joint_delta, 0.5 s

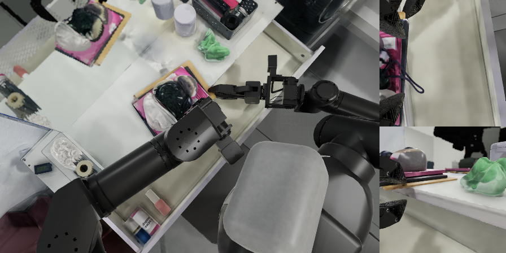R joints 52 -38 -20 -135 -124 19 -3, 342 -204 -6, 79 55 -27, -22 -16 -96, 27. L joints 77 164 79 -120 -7 7 -81, 312 -78 35, 18 -3 -98, 17 99 0, 92. Camera 227 43 792, 11 -13 -99, -75 -66 0

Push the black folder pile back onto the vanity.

R507509504499511503517497 L517497487516479468509500
